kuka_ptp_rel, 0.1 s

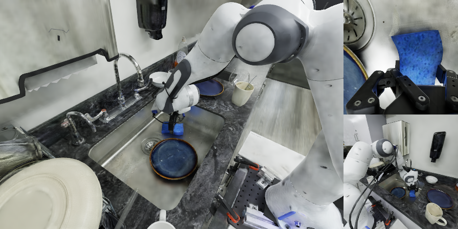R joints 7 40 -15 -118 22 154 129, 567 -94 -125, -1 0 -100, 43 -90 0, 63. Camera 206 450 533, 43 -63 -65, -80 -60 5

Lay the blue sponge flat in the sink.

PTP_REL {A1 -0.02, A2 0.06, A3 0.02, A4 0.01, A5 0.02, A6 0.05, A7 -0.04}
GRIP(24.0)
